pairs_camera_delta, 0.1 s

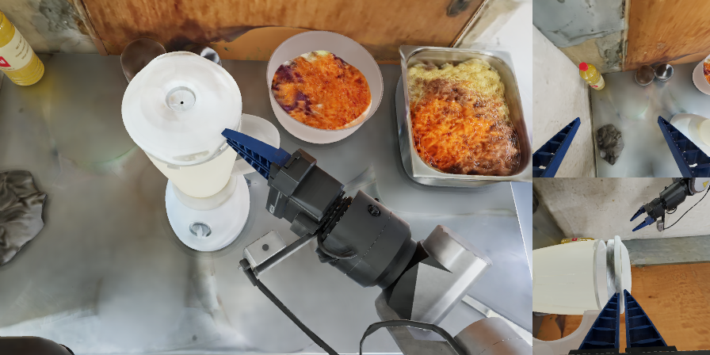R -40 -48 481, -79 -58 17, 6 -35 -93, 5. L -450 -235 455, 4 -25 97, 99 14 0, 101. Camera 873, 5 -35 -94

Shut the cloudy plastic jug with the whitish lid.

R: position x=+1 y=+0 z=+4 rotation rx=-0.1 ry=+0.2 rz=+0.1 grip=-5
